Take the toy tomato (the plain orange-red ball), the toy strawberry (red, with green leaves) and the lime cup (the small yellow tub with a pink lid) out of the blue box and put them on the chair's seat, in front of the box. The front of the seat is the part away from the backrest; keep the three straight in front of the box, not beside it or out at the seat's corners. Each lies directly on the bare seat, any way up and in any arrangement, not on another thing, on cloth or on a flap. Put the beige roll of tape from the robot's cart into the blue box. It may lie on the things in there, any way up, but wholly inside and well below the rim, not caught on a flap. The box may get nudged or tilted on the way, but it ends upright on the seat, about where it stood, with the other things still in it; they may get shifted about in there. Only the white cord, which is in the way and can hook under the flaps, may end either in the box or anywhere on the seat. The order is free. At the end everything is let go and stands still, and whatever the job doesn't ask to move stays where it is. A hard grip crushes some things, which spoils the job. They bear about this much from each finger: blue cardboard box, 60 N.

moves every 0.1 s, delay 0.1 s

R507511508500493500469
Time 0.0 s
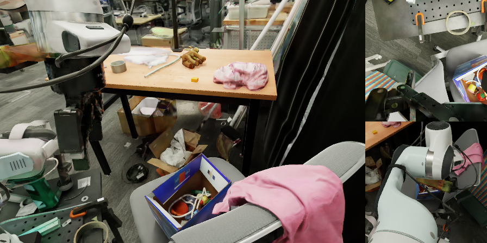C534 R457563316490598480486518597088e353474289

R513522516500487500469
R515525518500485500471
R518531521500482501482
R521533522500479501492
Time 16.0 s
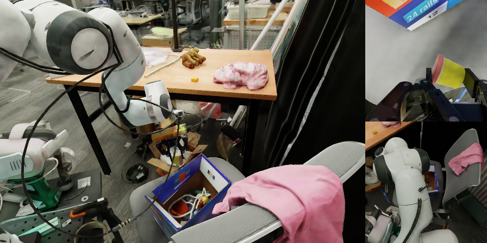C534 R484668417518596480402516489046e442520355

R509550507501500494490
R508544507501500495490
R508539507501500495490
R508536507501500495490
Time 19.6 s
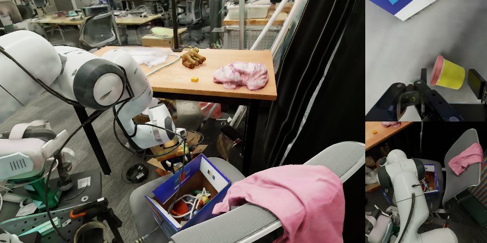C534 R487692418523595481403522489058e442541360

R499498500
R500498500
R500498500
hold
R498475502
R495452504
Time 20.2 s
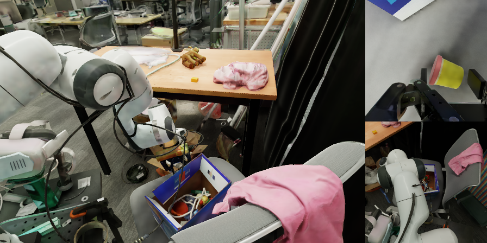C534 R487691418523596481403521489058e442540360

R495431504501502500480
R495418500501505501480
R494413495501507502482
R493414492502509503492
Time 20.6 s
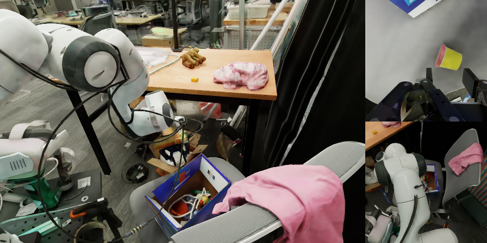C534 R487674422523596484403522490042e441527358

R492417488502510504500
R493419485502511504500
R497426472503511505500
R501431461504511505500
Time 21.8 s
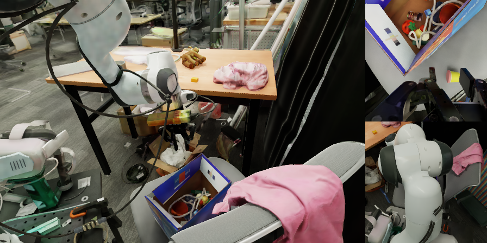C534 R492633395513598486402515515038e438489332

R512497470505504502500
R513497468505504501500
R514497465505505501500
R513497471504504501500
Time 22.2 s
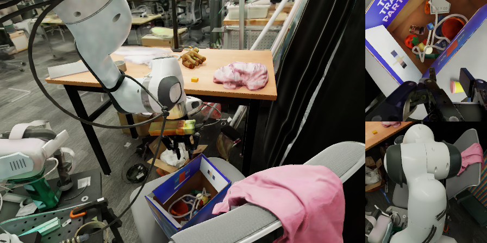C534 R494634384511599487403513519038e439487327

R512496475504504501500
R511496481504504501500
R511496484504503501500
R511496486504503500500
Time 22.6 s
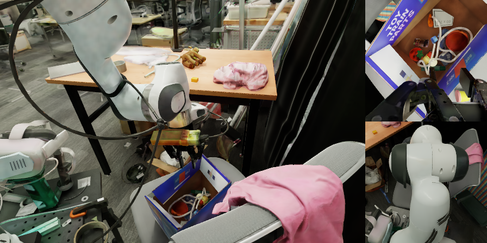C534 R497634375509599488403512523038e439485322

R511496489504502500500
R510496492503502500500
R510496495503502500500
R510496496503502500500
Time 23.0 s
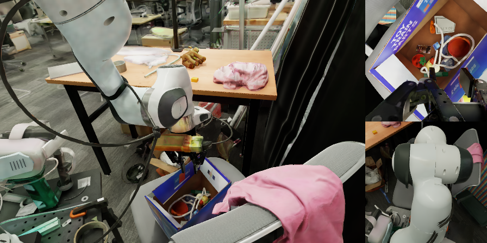C534 R498634370508599489404511525038e439484320

R510497496503502499500
R510497496503502499500
R510497498503501499500
R509496501503501499500
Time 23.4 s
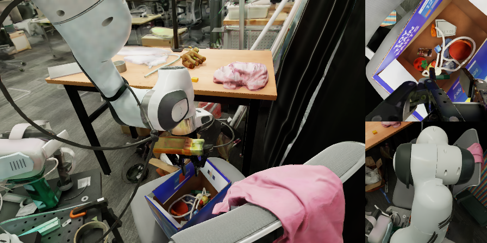C534 R498634367508599489404511526038e439484319

R509496503503501499500
R509496504503501499500
R509496504
R509496504
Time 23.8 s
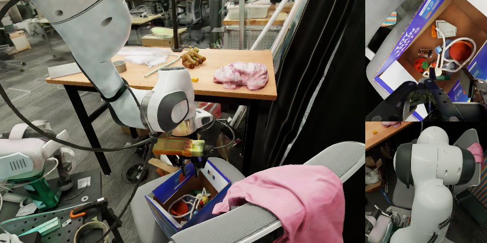C534 R499634367508599490404511526038e439484318

R507497504
R505498503
R503499503
R502500503
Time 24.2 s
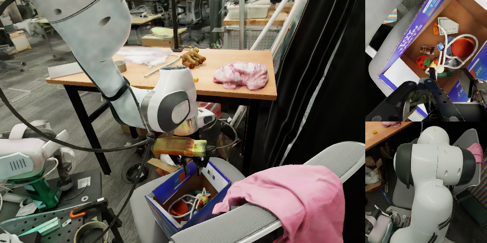C534 R500633367509599492404511527038e439483318

R501501502
R501501502
R501501502
R501501502
hold
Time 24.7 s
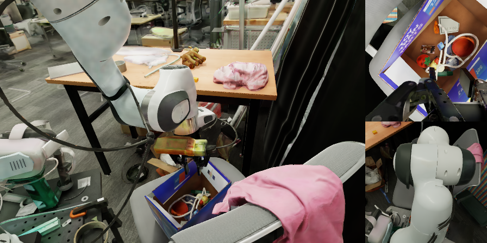C534 R501633367509599492404511527038e439483318

hold
R500502499
R500502499
R500502499
R499502500
R499502500
R504516499501499499500
R509530499502498496500
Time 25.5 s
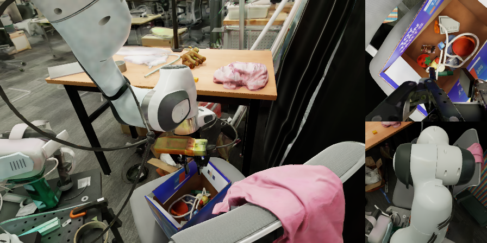C534 R501633367509599492404511527038e439484319

R514543499503496494500
R512537500503497495500
R512541502503498494500
R513541504503498493500
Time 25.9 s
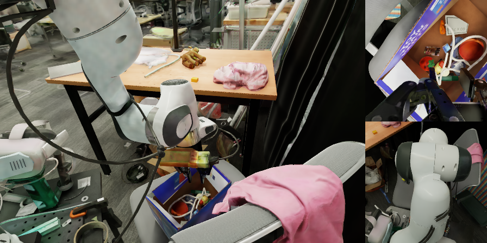C534 R503643366512599494404513524038e443489323

R515545504503498491500
R510536505502499494500
R509539505501500494500
R510541506501500493500
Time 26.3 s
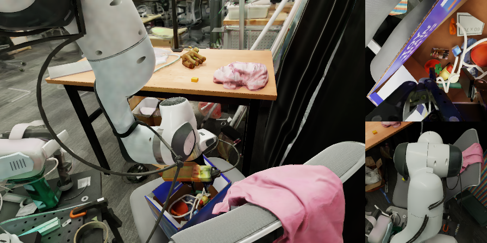C534 R506654365519598496404519522038e447497330

R512545506501500491500
R508537506501500493500
R506541506501504494500
R506544505501508494500
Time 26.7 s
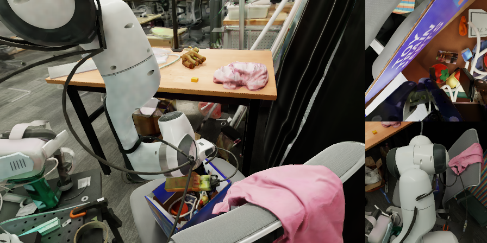C534 R509664365525597495406526522038e447508342

R507548503501510493500
R505540503502509495500
R504537505502514497500
R504534507503520499500
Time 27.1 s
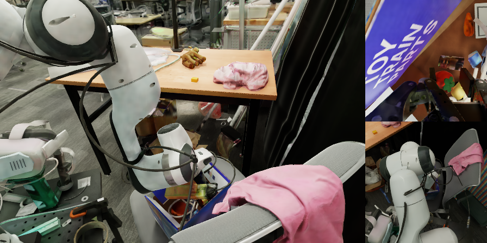C534 R511675366531595491409532528038e445519352

R505524505503517500500
R503522505504520502500
R501521505505524503500
R501520507507524504513
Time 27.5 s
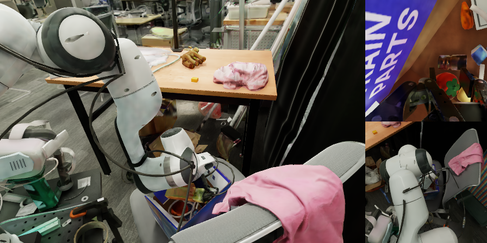C534 R513681368530595488416532543038e445525354

R501518508508520503513
R500515507508515503511
R500513506506510501500
R500512508505507500500
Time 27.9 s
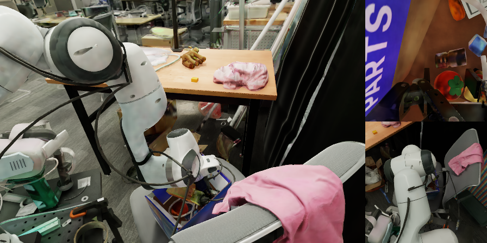C534 R514684369527596489423529558051e448528352

R501511509505505499500
R503510511505504498500
R503509511505503498500
R502507509504502498500
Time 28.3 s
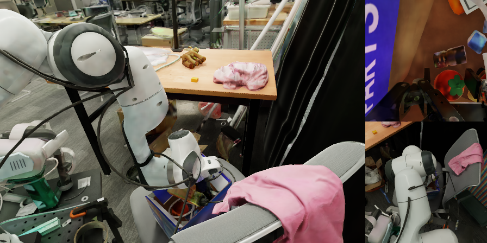C534 R515686371528596490426528561051e449529352

R501506507504502498500
R500505506504502499500
R500505506503502499500
R499505506503502499500
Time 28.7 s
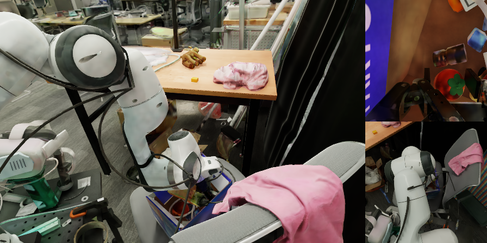C534 R516686371529595491426528561051e448531352

R499504505503502500500
R498504504
R497503503
R497503503
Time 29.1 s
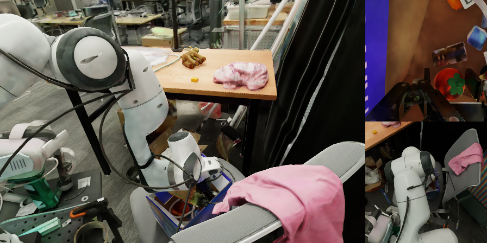C534 R516687372530595492427528563051e448532353

R497502503
R497502502
R497502502
R497502502
R497502502
R497502502
R497502502
R497502502
R497502502501500500460
R497502502501500500460
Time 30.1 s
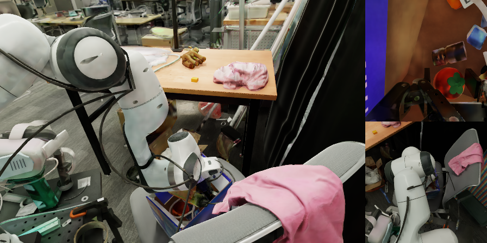C534 R516687372530595492427528563049e448532353

R497502502500500501460
R497503501500500501461
R497503501500500501464
R497503501500500501464
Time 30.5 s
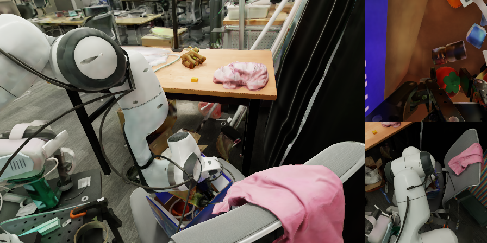C534 R517687373530595493427527563036e449532353

R497503501500500501464
R497503501
R497503501
R497503501
R497503501
R492499497499501503490
R487496494499502506490
R486490489496500506490
R484484484493498507490
R484483481491490505490
R484483478489481503490
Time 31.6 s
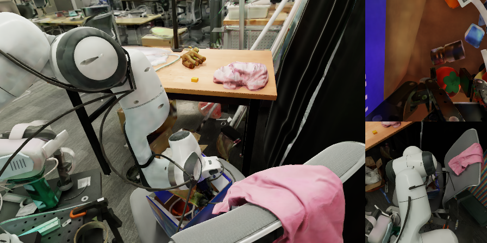C534 R516686373528596493427526563036e449531352

R486483477489475501490
R490483477489472499490
R492481478491470498490
R493480479492469498490
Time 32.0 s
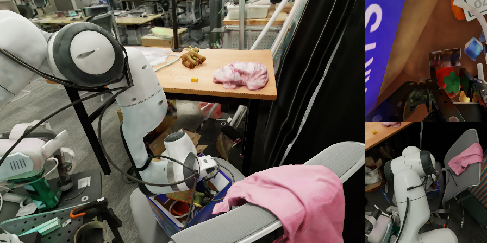C534 R513685371530595493416529546036e448529353

R491462480493473501490
R490445481494478504490
R488427483495486507490
R487412485497492510490
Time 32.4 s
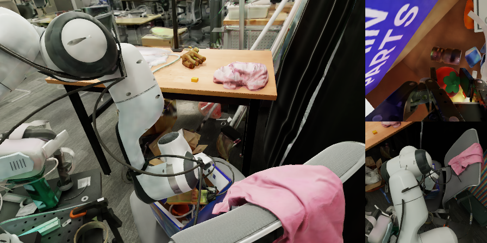C534 R511680370531595498408530524036e446525352

R488425484497496509490
R486419485497496509490
R481418482496497509490
R476417480493498507490
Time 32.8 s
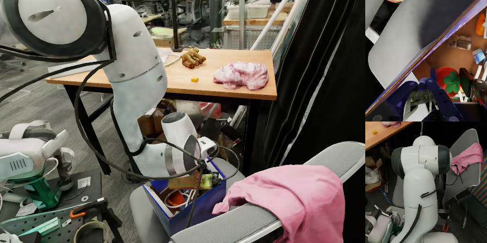C534 R510663372524597501405523524036e450507337

R478435479493498505490
R474434479491498503490
R470434481490498503490
R469427483490499502490
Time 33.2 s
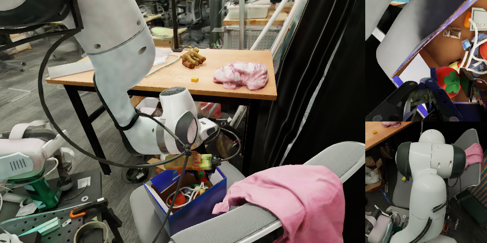C534 R508645373521598500405520525036e446493326

R474440481491498502490
R479457476492498501490
R483476472493497502490
R486489472494497503490
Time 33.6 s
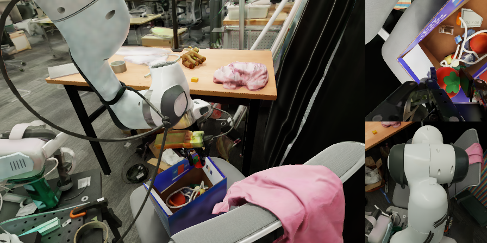C534 R504631375521598496406522526036e437484322

R488493475494497503490
R490493477495497502490
R492491482496497502490
R494491488497498501490
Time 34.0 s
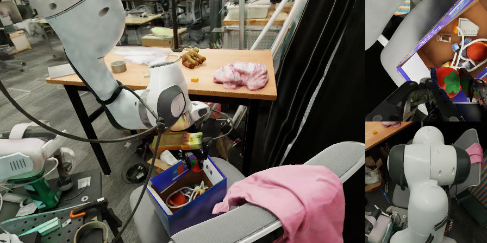C534 R502630371520598493405521524036e436482321

R496493494
R499496499
hold
R501502502
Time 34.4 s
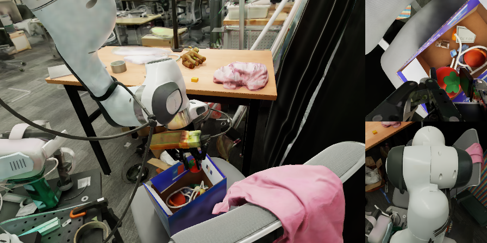C534 R501628368519598491405521522036e433480319

R502503502
R502503502
R502503502
R502503502
R502503502
R502503502
R502503502
R502502502
R503502502
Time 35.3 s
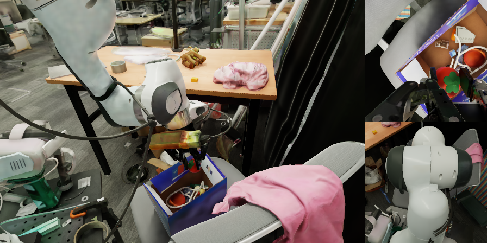C534 R501628368519598491405520522036e433480319

R503501502
R502501502
hold
hold
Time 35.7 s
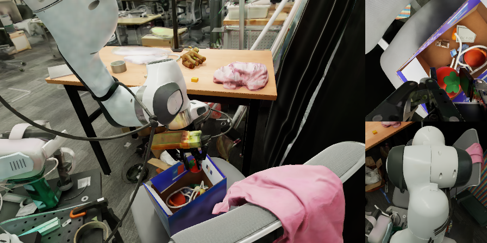C534 R501628368519598491405520522036e434480319

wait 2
R491499512501505499490
R482500524501511498490
R477500531501514497490
R472500536500517497490
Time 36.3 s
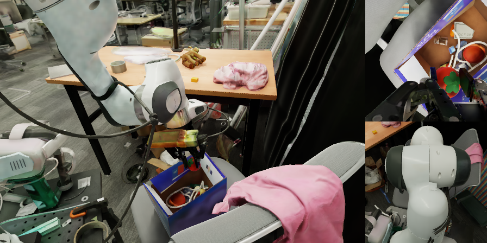C534 R499628372519598492406521527035e433480321

R472500536500519497490
R476500531499518497490
R477501531500520497490
R477503531500521497490
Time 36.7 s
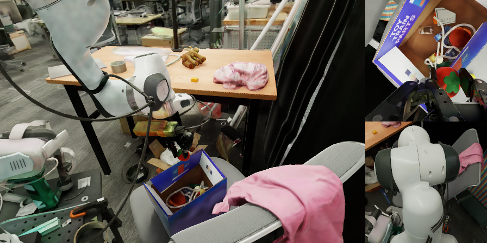C534 R490628384520598490412522542035e430481327

R480503527499519497490
R479507529499520497490
R478510531499522497490
R483509523499519497490
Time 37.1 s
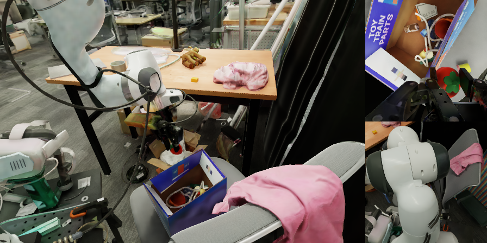C534 R483629393520597488422524558035e428482332

R483515523499520497490
R484519523500523496490
R485528522500526496490
R485535522500527496490
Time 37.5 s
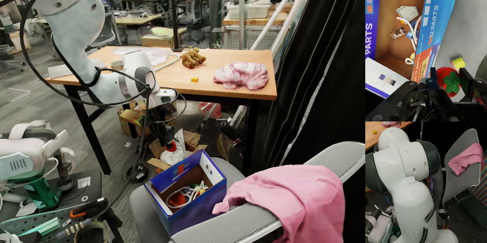C534 R477633401520597485435524572035e427486339

R490543516499527496490
R494548511499526496490
R499540506499520496490
R503542502499519496490
